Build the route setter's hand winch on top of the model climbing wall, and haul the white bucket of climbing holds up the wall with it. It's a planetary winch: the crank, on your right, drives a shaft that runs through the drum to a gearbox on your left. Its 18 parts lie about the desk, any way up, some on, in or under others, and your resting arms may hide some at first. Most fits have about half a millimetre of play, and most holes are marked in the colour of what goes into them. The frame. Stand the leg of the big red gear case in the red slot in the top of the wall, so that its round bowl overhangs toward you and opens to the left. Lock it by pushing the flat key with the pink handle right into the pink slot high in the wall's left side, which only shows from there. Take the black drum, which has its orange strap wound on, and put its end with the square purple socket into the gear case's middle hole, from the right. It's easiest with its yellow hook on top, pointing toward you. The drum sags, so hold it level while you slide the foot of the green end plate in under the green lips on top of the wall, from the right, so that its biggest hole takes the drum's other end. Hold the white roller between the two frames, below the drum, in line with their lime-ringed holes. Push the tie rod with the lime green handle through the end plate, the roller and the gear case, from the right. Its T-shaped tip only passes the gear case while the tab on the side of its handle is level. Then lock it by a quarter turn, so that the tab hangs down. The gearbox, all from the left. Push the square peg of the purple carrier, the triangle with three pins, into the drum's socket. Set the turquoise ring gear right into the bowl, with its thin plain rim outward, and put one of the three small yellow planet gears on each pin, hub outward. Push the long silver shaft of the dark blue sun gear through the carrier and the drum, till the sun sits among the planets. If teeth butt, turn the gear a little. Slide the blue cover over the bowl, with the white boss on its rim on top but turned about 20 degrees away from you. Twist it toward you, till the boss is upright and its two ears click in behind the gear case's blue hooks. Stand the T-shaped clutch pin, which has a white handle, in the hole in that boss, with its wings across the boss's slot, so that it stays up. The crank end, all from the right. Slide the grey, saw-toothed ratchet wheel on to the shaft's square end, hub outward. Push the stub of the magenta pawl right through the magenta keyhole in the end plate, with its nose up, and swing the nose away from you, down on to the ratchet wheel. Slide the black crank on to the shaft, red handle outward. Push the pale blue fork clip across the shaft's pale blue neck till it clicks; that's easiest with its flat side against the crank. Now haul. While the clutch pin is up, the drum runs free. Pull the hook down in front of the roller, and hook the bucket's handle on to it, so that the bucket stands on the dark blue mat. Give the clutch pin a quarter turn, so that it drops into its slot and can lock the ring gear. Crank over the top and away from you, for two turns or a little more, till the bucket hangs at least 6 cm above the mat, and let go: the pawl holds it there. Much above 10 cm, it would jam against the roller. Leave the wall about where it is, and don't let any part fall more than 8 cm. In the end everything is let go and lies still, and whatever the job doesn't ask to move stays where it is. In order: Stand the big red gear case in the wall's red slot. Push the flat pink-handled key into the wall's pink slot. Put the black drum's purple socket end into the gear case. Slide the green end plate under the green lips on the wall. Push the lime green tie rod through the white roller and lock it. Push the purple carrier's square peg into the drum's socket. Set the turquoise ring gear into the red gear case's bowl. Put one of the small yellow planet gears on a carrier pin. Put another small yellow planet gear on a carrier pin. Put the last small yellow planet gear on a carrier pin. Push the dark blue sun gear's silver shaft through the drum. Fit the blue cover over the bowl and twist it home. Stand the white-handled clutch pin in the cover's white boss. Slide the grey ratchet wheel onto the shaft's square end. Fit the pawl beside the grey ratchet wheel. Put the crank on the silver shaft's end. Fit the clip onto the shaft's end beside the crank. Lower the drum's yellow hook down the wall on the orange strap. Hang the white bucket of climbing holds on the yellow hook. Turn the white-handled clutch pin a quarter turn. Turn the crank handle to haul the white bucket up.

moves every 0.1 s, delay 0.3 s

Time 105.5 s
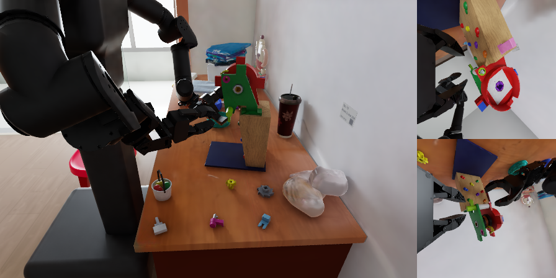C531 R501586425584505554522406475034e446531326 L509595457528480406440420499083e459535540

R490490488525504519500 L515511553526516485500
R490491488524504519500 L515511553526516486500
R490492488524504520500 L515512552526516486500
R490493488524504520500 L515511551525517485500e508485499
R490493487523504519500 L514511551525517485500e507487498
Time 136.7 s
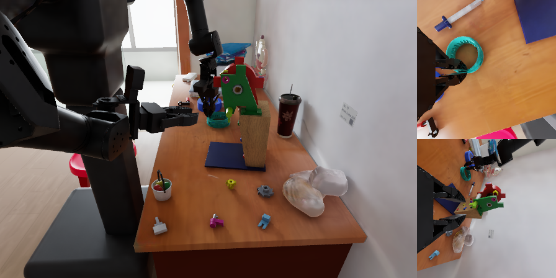C531 R489578412582522554555499416034e430516314 L498632526500600501408500538005e470490545

L512446480480497504495
L514441471471496507495
L520439471469495506495e468508529
L521440469468495506495e477518521
L519442467467494507495
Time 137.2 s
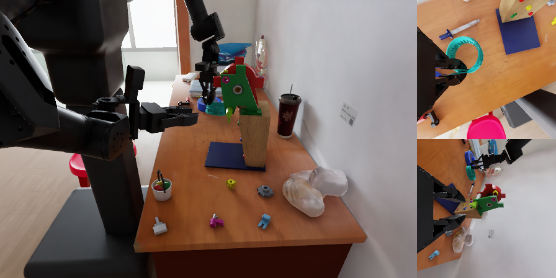C531 R489578412582522554555499416034e430516314 L498612518492597479407501536005e462481553

L517446469468495508495
L515452469468495508495
L514457468468495508495
L512469468468496508495
L512477466468496508495
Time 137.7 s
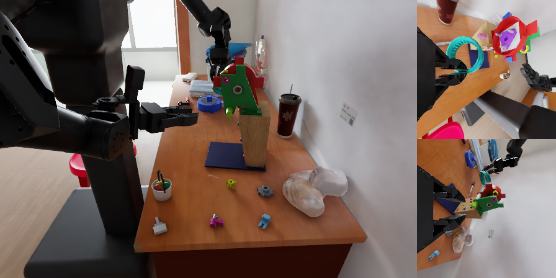C531 R489578412582522554555499416034e430516314 L506581501484566427403505525005e455491560

L508491467471497508495
L507499467473497507495
L503503471483498505495
L499504476491499503495
L502498488496499501495
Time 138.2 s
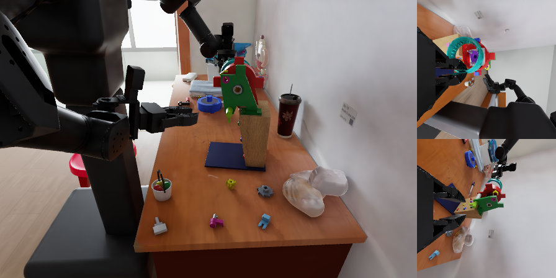C531 R489578412582522554555499416034e430516314 L513567484485513402401502515005e460509554

L501499495
L502498500
L501498500
L501498500
L502497500
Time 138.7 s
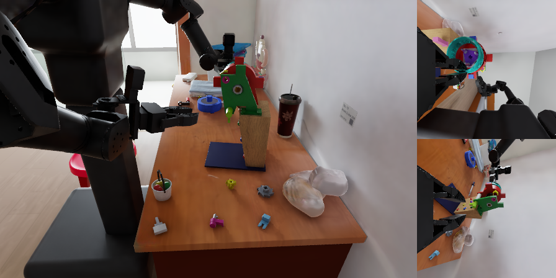C531 R489578412582522554555499416034e430516314 L513569476486501401401500514005e463518549

L501498500
L501498500
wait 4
L500500497501500499495
L501500494
L500501495
L498502495
L498502495
L498501495
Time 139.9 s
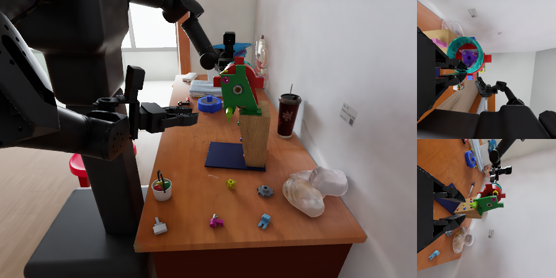C531 R489578412582522554555499416034e430516314 L514568475487501401401501513005e463517549

L498501493
L498501491
L498501493
L498500496
L499500498
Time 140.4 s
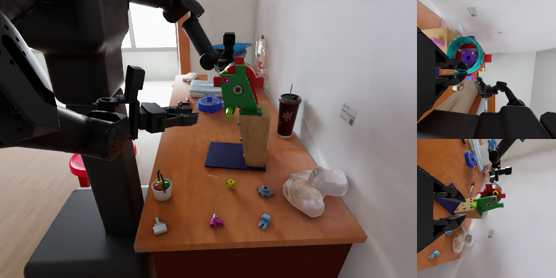C531 R489578412582522554555499416034e430516314 L513568473487502401401500513005e463517548

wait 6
L499500495
L498500490501501500495
L498500488
L498499490500502501495
L499500495
